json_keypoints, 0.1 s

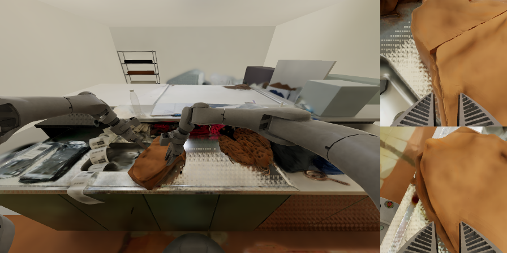R 485 160 139, -3 43 -90, 94 33 13, 29. L 603 339 148, 19 -35 -92, -68 -72 14, 30. Base. Camera 63 24 661, 84 0 -54, -1 -100 0
{"right": {"points": [488.5, 108.7, 247.4, 462.1, 152.1, 136.0, 508.1, 168.2, 142.2]}, "left": {"points": [580.1, 381.7, 258.4, 585.9, 321.4, 151.9, 619.5, 357.3, 145.0]}, "base": [0.0, 0.0, 0.000]}

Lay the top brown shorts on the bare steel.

{"right": {"points": [489.1, 108.3, 239.8, 462.7, 151.7, 128.4, 508.7, 167.8, 134.5]}, "left": {"points": [582.2, 382.0, 249.2, 587.9, 322.1, 142.6, 621.0, 357.1, 135.8]}, "base": [-0.1, 0.1, 0.000]}
